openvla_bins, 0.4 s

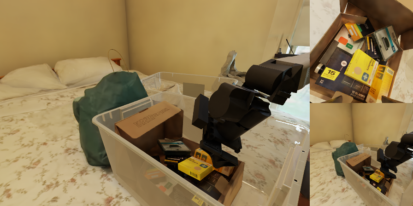R 180 146 474, -39 63 67, 26 -62 74, 73. Camera 449, 0 -91 -42

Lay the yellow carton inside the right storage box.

117 146 140 151 100 93 236
